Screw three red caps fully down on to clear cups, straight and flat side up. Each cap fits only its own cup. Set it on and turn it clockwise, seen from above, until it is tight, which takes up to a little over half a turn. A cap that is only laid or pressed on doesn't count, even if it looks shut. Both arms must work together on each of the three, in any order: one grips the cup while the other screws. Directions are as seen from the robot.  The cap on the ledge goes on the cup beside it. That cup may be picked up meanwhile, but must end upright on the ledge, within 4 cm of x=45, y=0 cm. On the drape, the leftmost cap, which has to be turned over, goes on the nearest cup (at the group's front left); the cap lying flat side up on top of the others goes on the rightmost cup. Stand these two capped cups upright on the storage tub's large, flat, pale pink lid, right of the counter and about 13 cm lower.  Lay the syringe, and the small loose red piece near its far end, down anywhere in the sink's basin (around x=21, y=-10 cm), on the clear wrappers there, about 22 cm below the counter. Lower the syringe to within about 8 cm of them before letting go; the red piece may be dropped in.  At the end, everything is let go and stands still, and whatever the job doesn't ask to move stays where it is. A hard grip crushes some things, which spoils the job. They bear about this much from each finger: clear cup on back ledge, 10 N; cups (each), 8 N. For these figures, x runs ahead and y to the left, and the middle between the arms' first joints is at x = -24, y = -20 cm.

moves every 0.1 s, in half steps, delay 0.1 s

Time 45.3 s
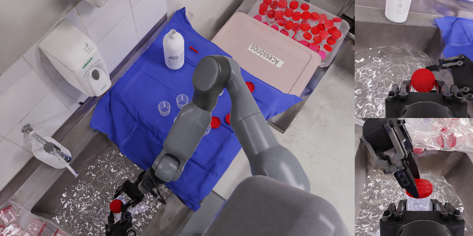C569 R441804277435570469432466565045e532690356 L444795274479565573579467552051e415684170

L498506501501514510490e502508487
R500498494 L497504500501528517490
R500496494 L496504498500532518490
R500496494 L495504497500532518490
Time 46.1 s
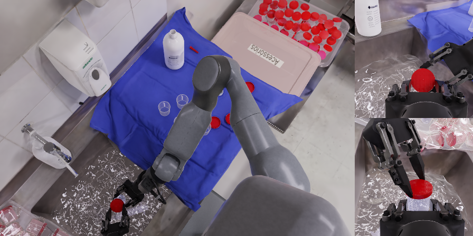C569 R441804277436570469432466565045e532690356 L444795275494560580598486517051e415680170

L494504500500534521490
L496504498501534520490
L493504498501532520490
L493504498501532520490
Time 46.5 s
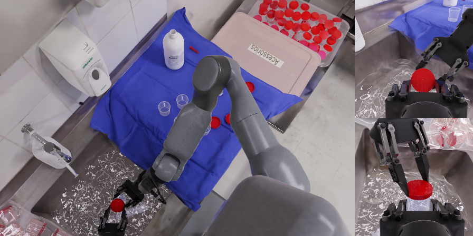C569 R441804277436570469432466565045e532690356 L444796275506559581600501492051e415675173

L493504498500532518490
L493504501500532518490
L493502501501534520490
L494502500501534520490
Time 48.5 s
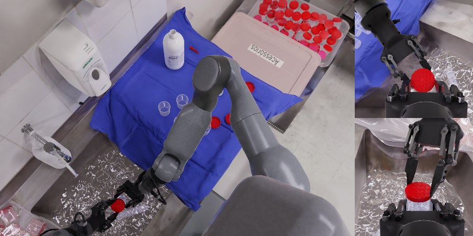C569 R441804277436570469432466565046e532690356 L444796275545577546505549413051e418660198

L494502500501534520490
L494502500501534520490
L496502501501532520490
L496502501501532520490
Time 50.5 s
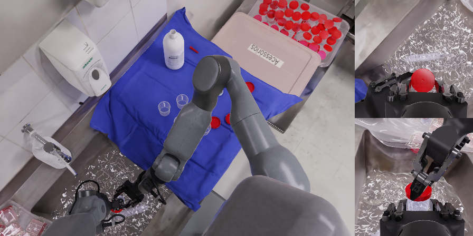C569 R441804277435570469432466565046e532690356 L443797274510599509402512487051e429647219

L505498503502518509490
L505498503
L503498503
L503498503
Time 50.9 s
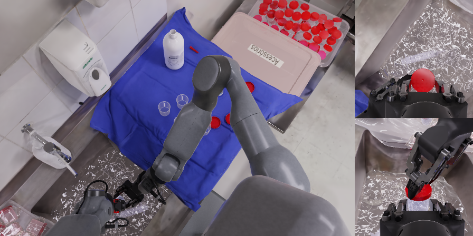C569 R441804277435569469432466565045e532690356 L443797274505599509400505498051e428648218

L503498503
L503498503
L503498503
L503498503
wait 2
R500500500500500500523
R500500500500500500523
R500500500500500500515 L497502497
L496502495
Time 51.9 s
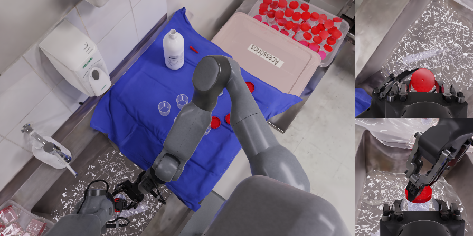C569 R441804277435570469432466565065e532690356 L444797275506599510400506498051e428648218

L496502495
L497502497
L497502497
hold
hold
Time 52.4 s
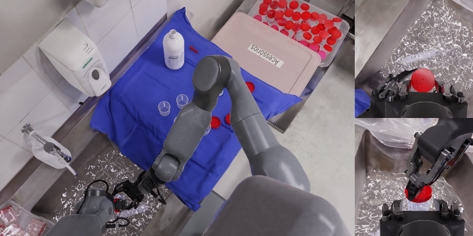C569 R441804277435570469432466565067e532690356 L444797275506599510400506498051e428647217

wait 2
L497476487
L496452474
L496440467
L499442464
L500466479498454494490
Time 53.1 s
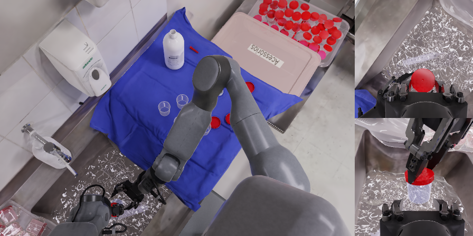C569 R441804277435570469432466565067e532690356 L443788270505599509400506498051e430641211

L500488494495408491490
L501498502494398490490
L503500503494398490490
L501500504495398491490
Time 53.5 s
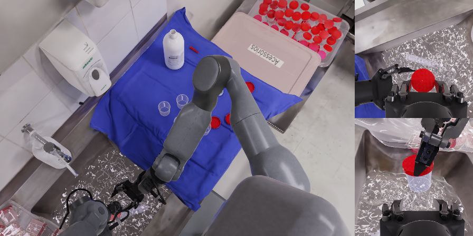C569 R441804277435570469432466565067e532690356 L443785267506599509423511437051e431639208

L500498506495400491490
L501498504494400490490
L500498506494398490490
L475500498501428492490
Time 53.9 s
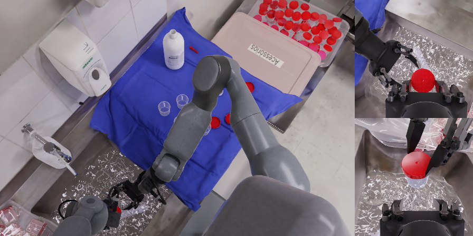C569 R441804277435570469432466565067e532690356 L443785267506599509491509401051e430640207

L450500490506458495490
L435502485506462495490
L436500489506462495490
L436500502506462495490
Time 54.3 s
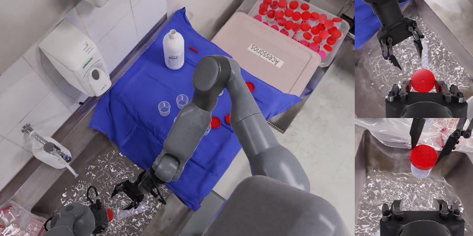C569 R441804277435570469432466565067e532690356 L434785265508599514527511404051e426644198

L437500512508462494490
L437502522508462494490
L437502528506462495490
L439502536506464495490
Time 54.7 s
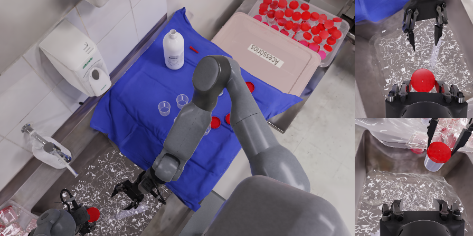C569 R441804277435570469432466565067e532690356 L422786267508598520553513416051e423649192

L437500538506464495490
L438500535506464495490
L439500536509464495490
L439500536509464495490
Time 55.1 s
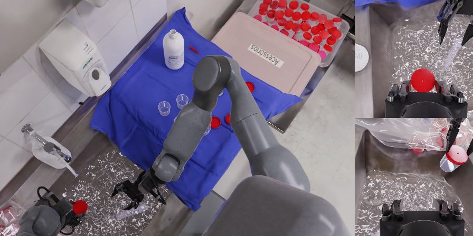C569 R441804277435570469432466565067e532690356 L411786273506596526574513434051e420654192

L438500535506464495490e492520512
L436500536506462495490e493518516
L436500536507464496490
L438500535507464496490
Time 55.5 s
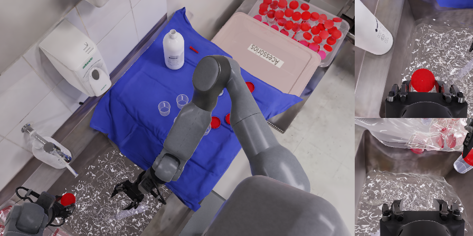C569 R441804277435570469432466565067e532690356 L399787280503595531589511457051e418659194

L439500536506464495490
L438500535506464495490
L438500535506462495490
L439498536506462495490e500512534
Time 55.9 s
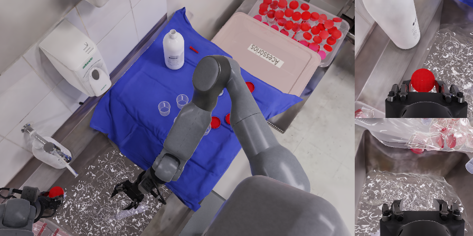C569 R441804277435570469432466565067e532690356 L388787286499594535598508483051e416664196

L439498536507464496490e503508540
L438500529506468498490
L447504519503472497490
L460500521503478497490
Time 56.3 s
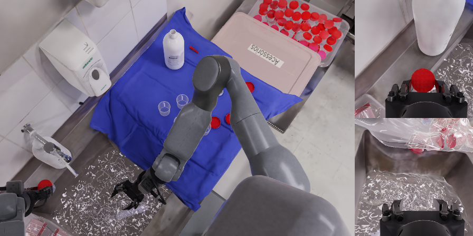C569 R441804277435570469432466565067e532690356 L377788292493592538600504509051e416667202

L479496518504488499490e506492529
L479498513503490500490e509488532
L474500506500490500490
L474498509502488499490
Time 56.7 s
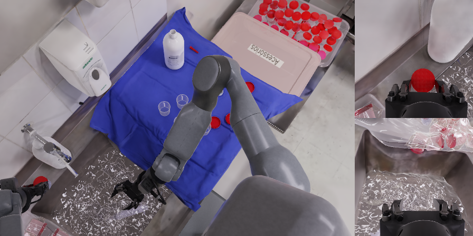C569 R441804277435570469432466565067e532690356 L372788295491592539598502519051e417667207

L481500508502490499490
L485498510503492500490e508492525
L485498510503492500490e509488529
L480498504498492501490
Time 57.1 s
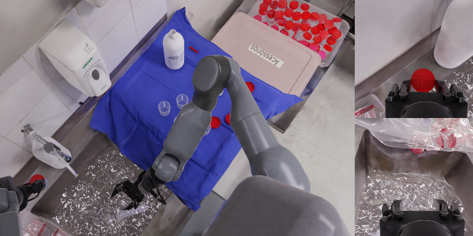C569 R441804277435570469432466565067e532690356 L369788297490591540597500526051e417668210

L481496506500494500490
L491498505
L497500503
hold
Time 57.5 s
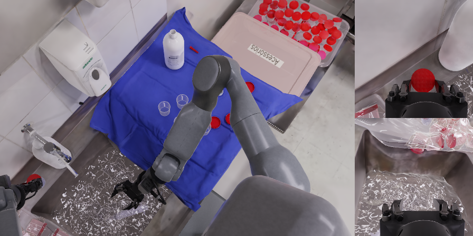C569 R441804277435570469432466565067e532690356 L367788297488591539596500529051e418668212

hold
L500498503
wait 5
L498516501
L500532500
L502530499
L500516500e504500517
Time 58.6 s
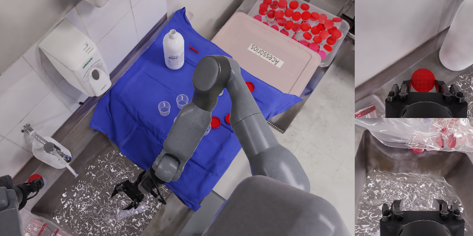C569 R441804277435570469432466565067e532690356 L367792298489591539596500529051e417670213

L497502503501498502516e506492516
L496500495500500503516
L498500494498500501513
L499502496499500498505
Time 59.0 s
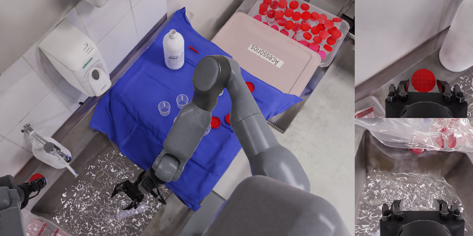C569 R441804277435570469432466565067e532690356 L367793298488591540596500529063e418670215

L499502496
L497502497
hold
L505478490
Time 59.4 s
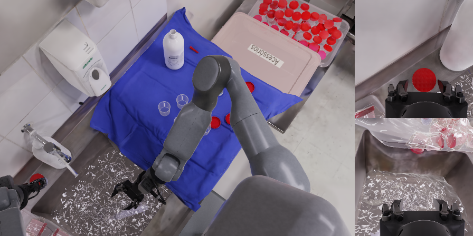C569 R441804277435570469432466565067e532690356 L367793298488591539596500529066e418669215

L510454484
L519444476
L531452468
L543460464e518436472
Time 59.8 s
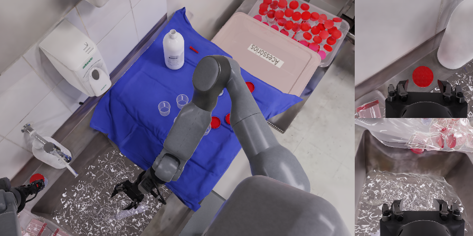C569 R441804277435570469432466565067e532690356 L369784294488591539596500529066e419662210

L543460464e525434476
L541460462
L541460462
L526476478
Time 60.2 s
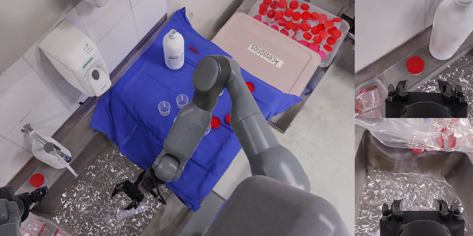C569 R441804277435570469432466565067e532690356 L377776287488591539596500529066e423651204

L510492494e507486499
Le504494507
hold
hold
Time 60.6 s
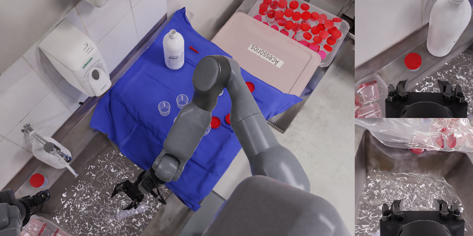C569 R441804277435570469432466565067e532690356 L379774285488591539596500529066e424647202

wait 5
R499498496498500501500e504504502
R501492486493500501500e515514505
R502484475487498500500e530526511
R503474466481496503500e546538516
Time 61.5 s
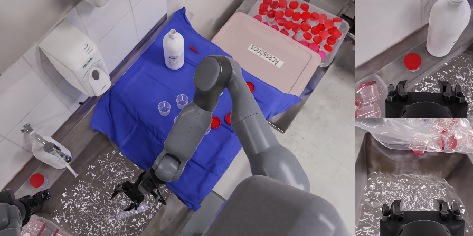C569 R441803275435568466431468565067e534692356 L379774285488591539596500529066e424647202

R502464469478498505500e561546516
R505458475475498505500e578554518
R508452488477498507500e594558515
R511450509480500507500e608556510
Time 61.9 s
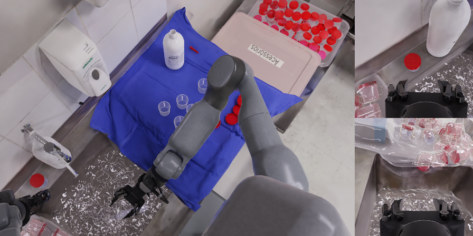C569 R442795268435561454430475567067e547701359 L379774285488591539596500529066e424647202

R519452531482500507500e619550504
R528458558490502506500e631540496
R542470583497502505500e639528487
R560484601504502502500e643512480
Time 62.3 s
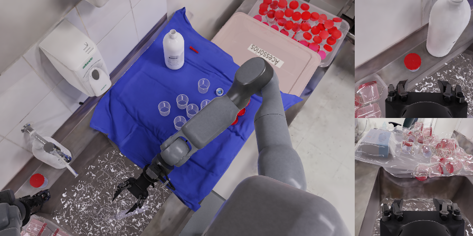C569 R447786273434553446429478566067e570710359 L379774285488591539596500529066e424647202

R578500620513502497500e643494473
R599510631520500493500e639476466
R618518638525500486500e629456461
R635526643532498478500e617438458
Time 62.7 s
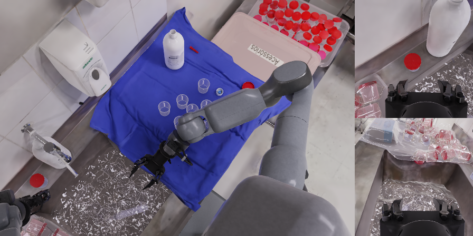C569 R464786296437560451426474562067e596708354 L379774285488591539596500529066e424647202

R649524641536494474500e600424457
R658518639538492470500e584414457
R662508635540492463500e567408459
R656492630540490463500e551406462
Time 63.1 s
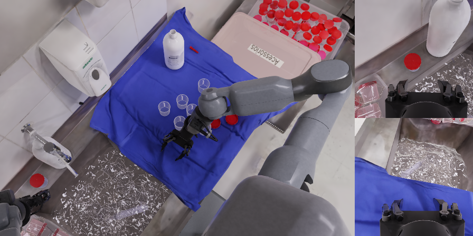C569 R495791323455582465417475550067e615694346 L379774285488591539596500529066e424647202

R649482620538490462500e532402467
R647480601533488459500e518404472
R625468588531488463500e506416476
R603462578528490468500e500428479
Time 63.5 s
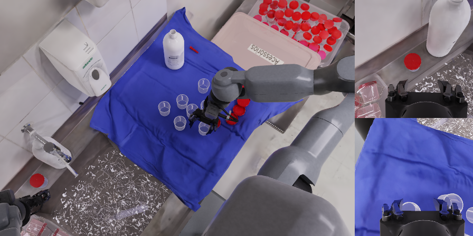C569 R524788346481597486408488538067e621677340 L379774285488591539596500529066e424647202

R580462560522492473500e497440484
R556470544514492480500e494456490
R531480524508494488500e493474495
R512492511505498496500e497490497
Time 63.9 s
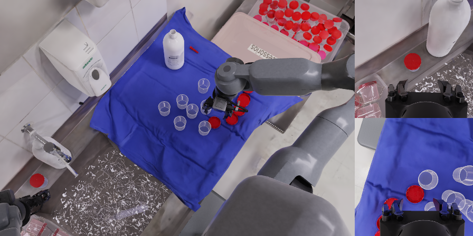C569 R539781356499600499405499531067e621666337 L379774285488591539596500529066e424647202

R504498505
hold
hold
hold
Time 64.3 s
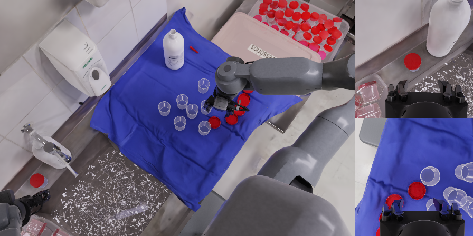C569 R540781357500600500405500531067e621665337 L379774285488591539596500529066e424647202

hold
R500512500
R499524498
R500532494
R502532496
R502526499
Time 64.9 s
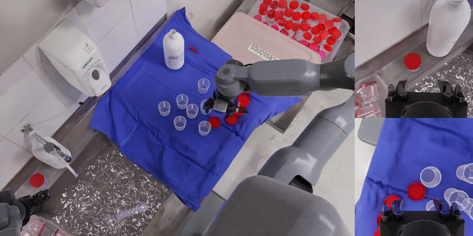C569 R540785357499600501405499530067e620667338 L379774285488591539596500529066e424647202

R500526497
R499530498
R500534497
R500534497
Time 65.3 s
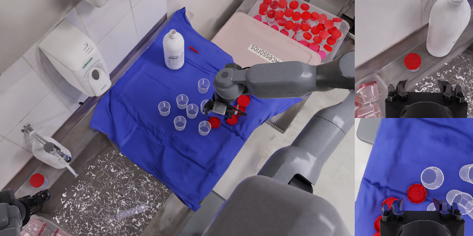C569 R540790357499600501405499530067e619670340 L379774285488591539596500529066e424647202

R502528496
R502526496
R502530499
R502532499
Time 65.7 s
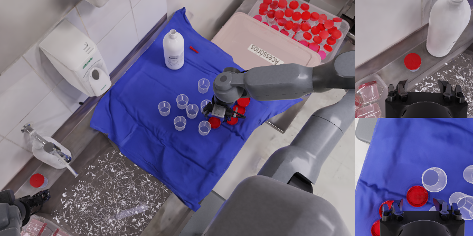C569 R540795357499600501405499530067e619673341 L379774285488591539596500529066e424647202

R502532496
R500528497
R500520497
R502512499
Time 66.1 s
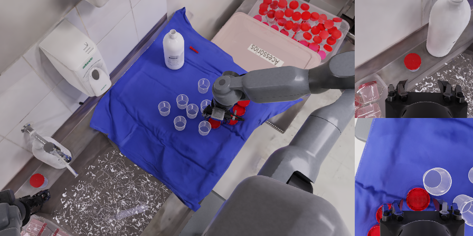C569 R540801357499600500405499530067e618677343 L379774285488591539596500529066e424647202

R501506502499502498460
R501504502499502498460
R498502501500502500460
R498500501500500500460
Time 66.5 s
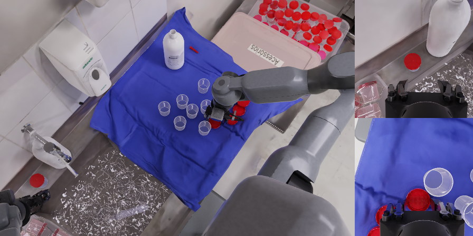C569 R540802356500600500405500531052e618678343 L379774285488591539596500529066e424647202

R500500500500500500460
R500502500500500500460
R500488500
R500476500
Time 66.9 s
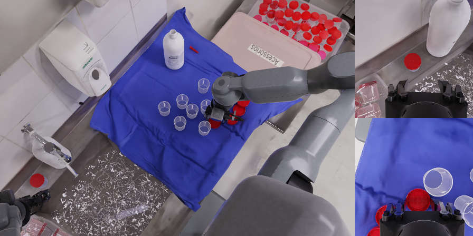C569 R540802356500600500405500531052e618678343 L379774285488591539596500529066e424647202

R500468503
R500468503
R500478500
R500476500
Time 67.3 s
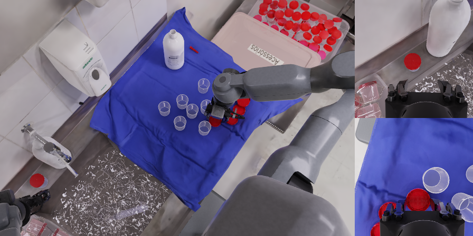C569 R540797357500600500405500531052e619675342 L379774285488591539596500529066e424647202

R499472498
R498466501
R500466500
R500476500
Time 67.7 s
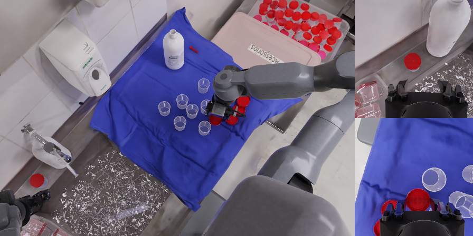C569 R540792357500600499405500531052e619672340 L379774285488591539596500529066e424647202

R500490500
R499496498
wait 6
R503484500496504501490e503490495
R504444499486512502490e507470484
